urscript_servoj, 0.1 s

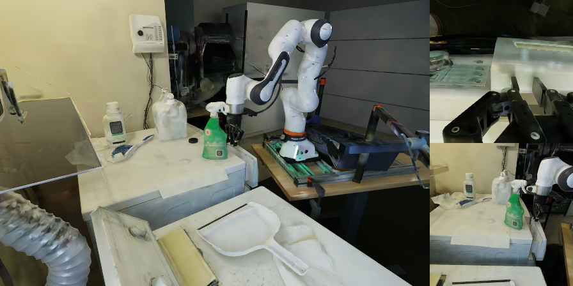R joints 8 -17 5 -158 1 143 -11, 373 86 15, 0 -2 -100, -39 92 -2, 26. Camera 618 1159 482, -12 -91 -39, -99 14 -1
servoj([0.1469, -0.2883, 0.0942, -2.7574, 0.0219, 2.4966, -0.1968])
rq_move(180)

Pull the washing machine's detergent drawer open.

servoj([0.1279, -0.3832, 0.0809, -2.9113, 0.0005, 2.4160, -0.2254])
rq_move(182)
